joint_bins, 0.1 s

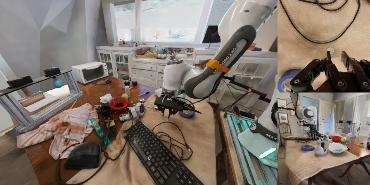R joints 3 10 6 -146 -13 155 104, 449 69 61, 0 -7 -100, 99 11 -1, 32. Camera 360 544 498, 46 -73 -51, -85 -52 -2

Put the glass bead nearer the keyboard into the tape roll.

128 131 127 128 126 131 130 92
